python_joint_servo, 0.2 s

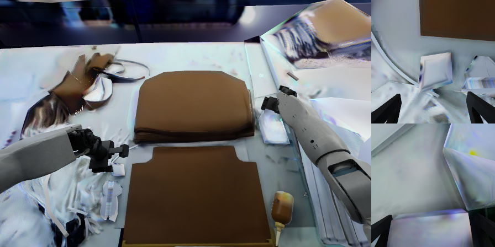R joints -33 -25 28 48 -66 -42 -32, 746 -396 15, 41 -17 -90, -38 -92 0, 89. L joints 48 76 -85 -107 8 32 47, 411 370 103, 2 -10 -99, -99 -11 -1, 70. Torso joints -205. Base. Head 0 58. Camera 154 61 812, 53 1 -85, 1 -100 -1
right.servo_j([-0.573, -0.434, 0.482, 0.846, -1.144, -0.728, -0.566])
right.gripper.move(0.089)
left.servo_j([0.830, 1.322, -1.482, -1.867, 0.141, 0.562, 0.824])
left.gripper.move(0.070)
torso.move(-0.205)
base.move(0.000, 0.000, 0.000)
head.move(0.000, 1.007)

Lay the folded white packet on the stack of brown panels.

right.servo_j([-0.580, -0.437, 0.470, 0.845, -1.139, -0.727, -0.557])
right.gripper.move(0.090)
left.gripper.move(0.072)
